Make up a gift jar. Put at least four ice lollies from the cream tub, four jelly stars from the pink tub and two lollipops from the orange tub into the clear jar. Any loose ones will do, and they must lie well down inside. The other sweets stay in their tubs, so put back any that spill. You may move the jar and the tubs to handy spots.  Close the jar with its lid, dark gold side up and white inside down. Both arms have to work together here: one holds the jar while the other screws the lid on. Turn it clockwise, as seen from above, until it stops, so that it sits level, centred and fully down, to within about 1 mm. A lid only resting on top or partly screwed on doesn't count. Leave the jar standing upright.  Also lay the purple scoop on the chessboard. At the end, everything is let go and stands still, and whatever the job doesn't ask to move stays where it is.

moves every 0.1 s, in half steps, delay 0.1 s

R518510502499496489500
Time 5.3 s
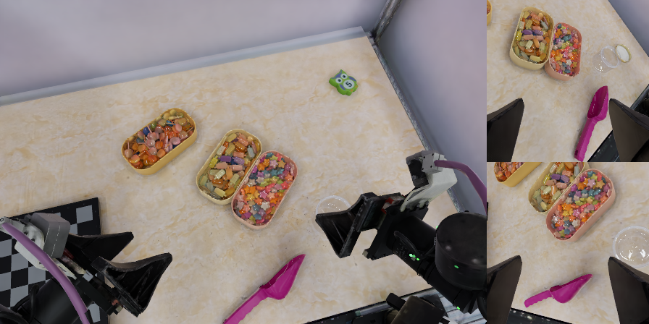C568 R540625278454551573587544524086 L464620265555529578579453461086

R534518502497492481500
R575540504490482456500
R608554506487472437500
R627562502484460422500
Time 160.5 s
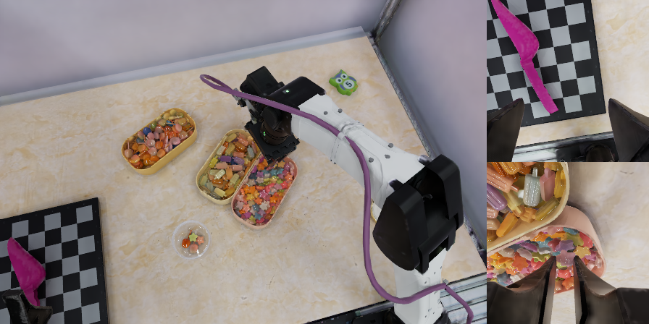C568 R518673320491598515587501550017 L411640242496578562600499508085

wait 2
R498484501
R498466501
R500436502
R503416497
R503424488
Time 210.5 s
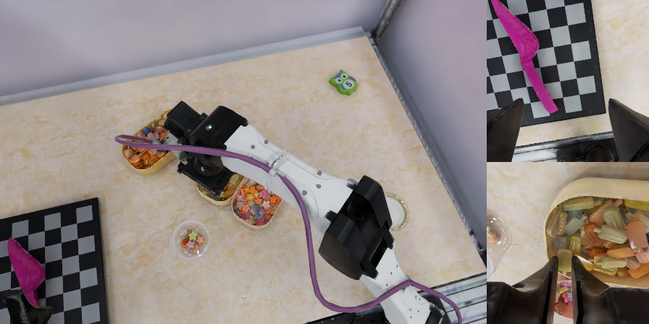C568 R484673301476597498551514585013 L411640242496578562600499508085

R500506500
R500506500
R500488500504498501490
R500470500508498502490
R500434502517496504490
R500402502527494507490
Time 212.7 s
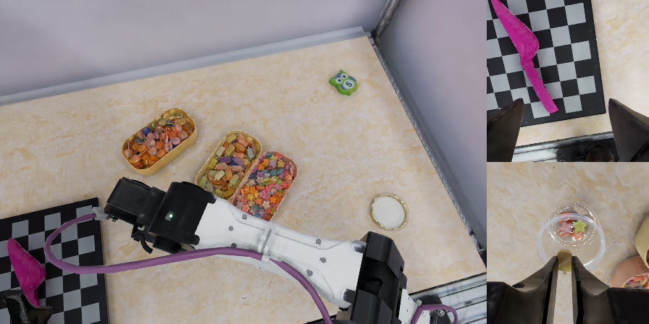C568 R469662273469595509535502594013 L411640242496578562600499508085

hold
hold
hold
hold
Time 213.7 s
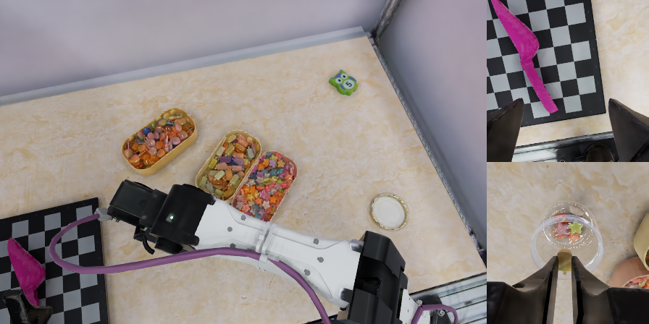C568 R470666273471595510535501594013 L411640242496578562600499508085

R491532504
R488516507501500506490
R488512507501500506490
R490512506
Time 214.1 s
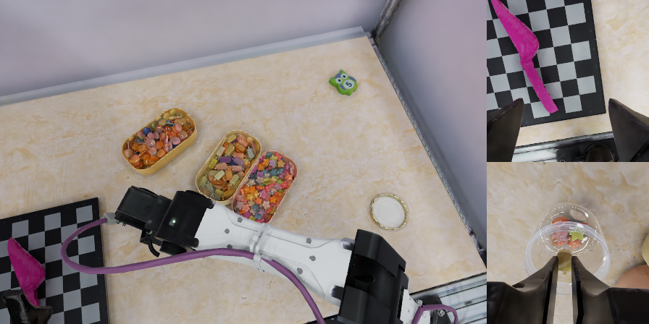C568 R470671273472595510535501594013 L411640242496578562600499508085

R495518505
R497518503
R497520505
R497520505
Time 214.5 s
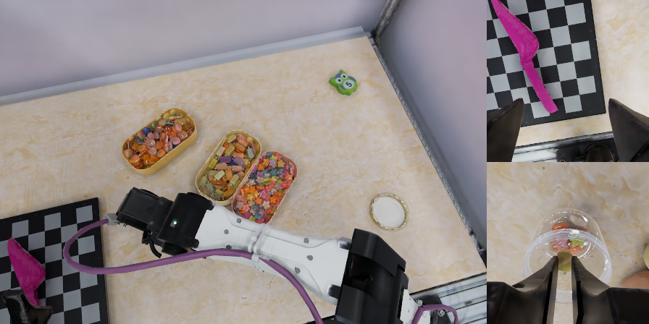C568 R470674273471595510535501594013 L411640242496578562600499508085

R497514505
R497510505500500502514
R499506506500500502508
R499504506500500500507
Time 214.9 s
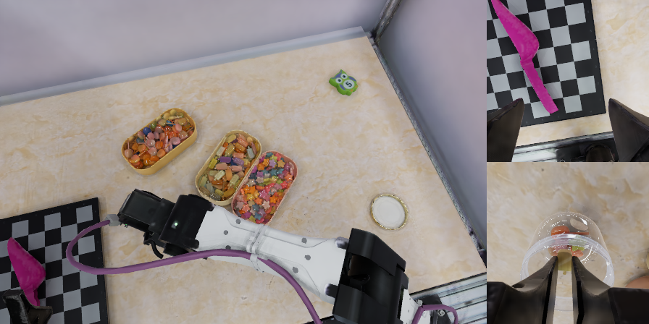C568 R469675273470595511535501594018 L411640242496578562600499508085

R501504504
R499502504
R499502504
R499502504
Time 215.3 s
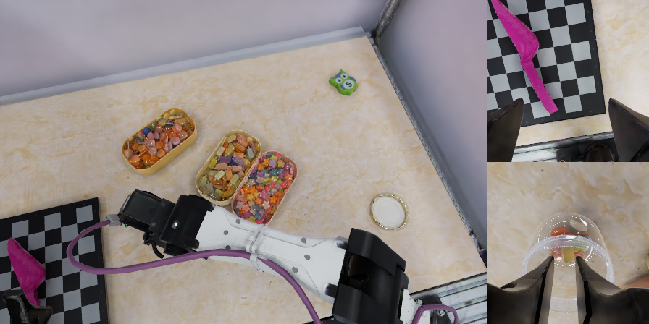C568 R469676273470595511535501594021 L411640242496578562600499508085

hold
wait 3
R498484500
R498466500
R498428500
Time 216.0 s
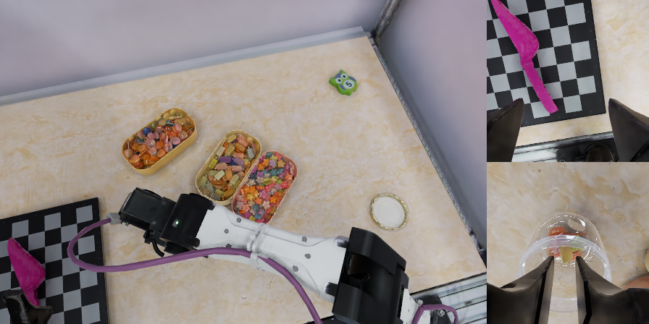C568 R469675274470595511536501593021 L411640242496578562600499508085

R500396500
R507404498
R517434496496500493500
R556484539492502484500
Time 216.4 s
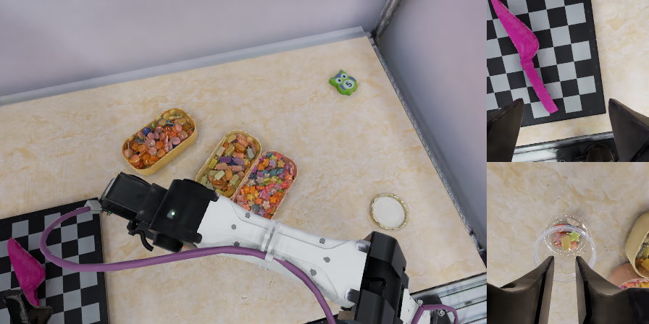C568 R466658276464592513536501593021 L411640242496578562600499508085

R584512585491504477500
R600522630493504480500
R604524647492504482500
R596526639492498482500
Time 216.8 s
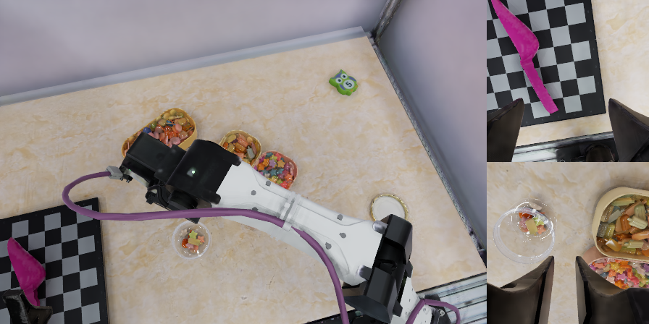C568 R477655291470594515542499591021 L411640242496578562600499508085

R586528626490492483500
R577540612490490483500
R580554600487490485500
R560578556487490485500
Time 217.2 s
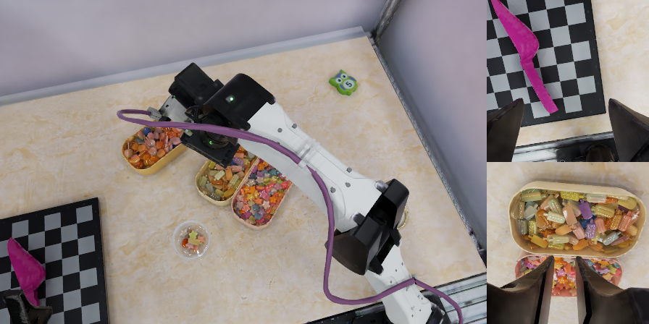C568 R490656317474595517547496588021 L411640242496578562600499508085

R535596519486488488500
R509578488487488493500
R486540482494488501500
R475500492502490509500
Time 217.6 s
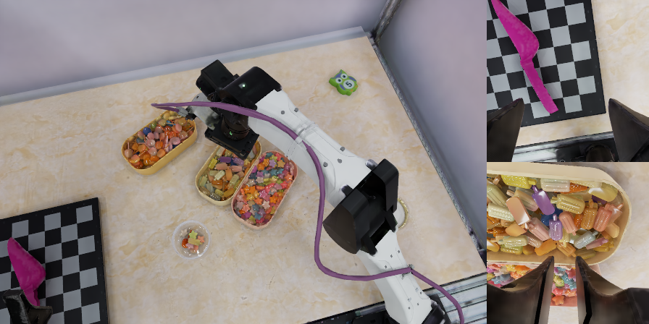C568 R500670323483598510547499588021 L411640242496578562600499508085

R477492492502490507500
R482494487499492504500
R485492484497492503500
R487492485497492503500
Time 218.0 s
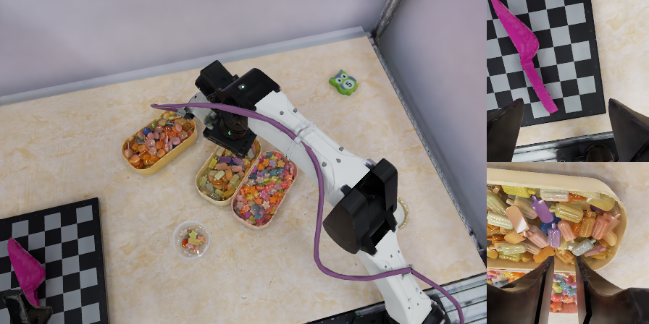C568 R498670324481598512545498589021 L411640242496578562600499508085

R491492487499494504500
R496492491
R501494496
R502494500
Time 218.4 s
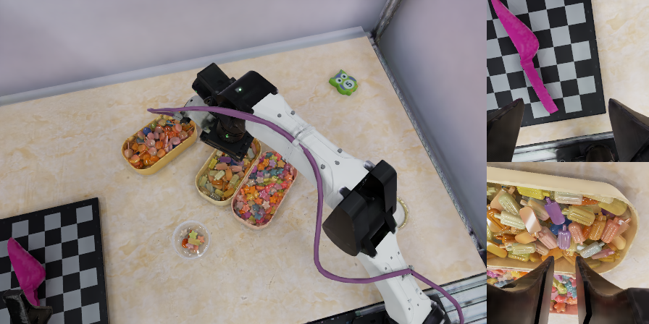C568 R497670322479597510542500591021 L411640242496578562600499508085

hold
R502504500
R502506500
R502504500
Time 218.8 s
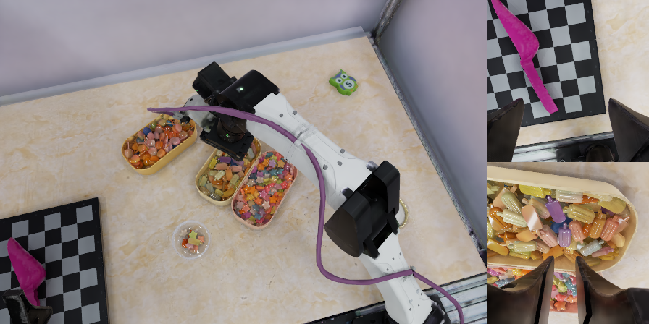C568 R497669322479597510542500591021 L411640242496578562600499508085

hold
hold
hold
hold
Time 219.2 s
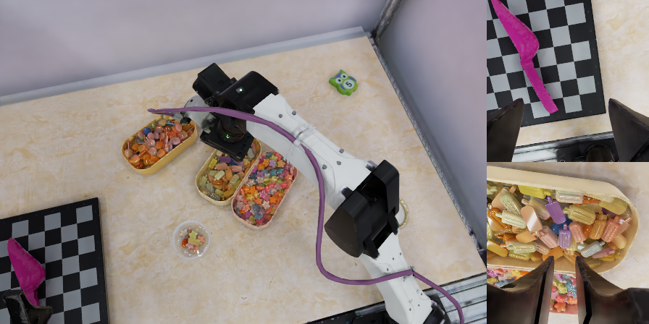C568 R497670322479597510542500591021 L411640242496578562600499508085

hold
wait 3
R500504500
R500508500
R498514500
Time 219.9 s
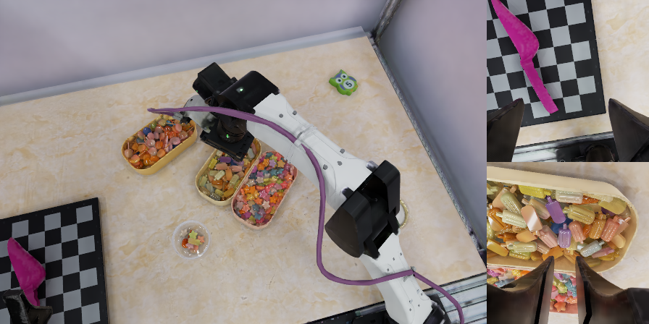C568 R496670322479597510542500591021 L411640242496578562600499508085

R498518500
R498518501
R498518501
R495516503
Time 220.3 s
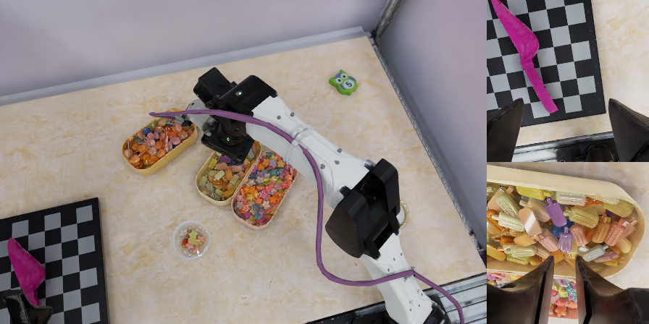C568 R497673321480598509542500591021 L411640242496578562600499508085

R495514505
R495510505
R495510505
R495512503
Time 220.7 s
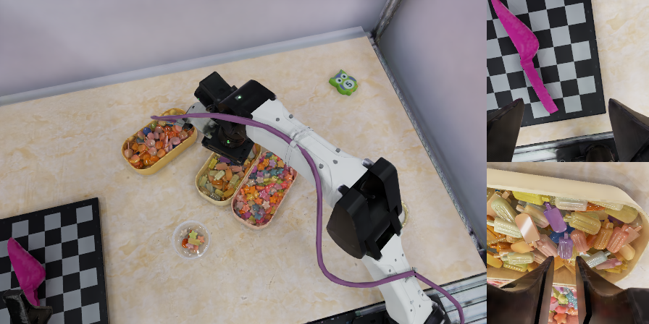C568 R497675321480597509542500591021 L411640242496578562600499508085

R495510503
R497506503
hold
R497498503
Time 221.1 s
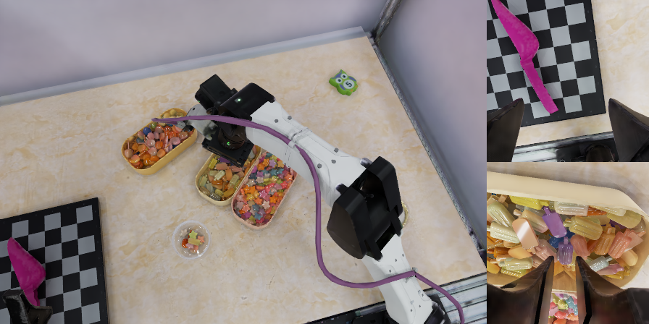C568 R497677321479597510542500591021 L411640242496578562600499508085

hold
R498504501
R500510500
R500516500
R500518500
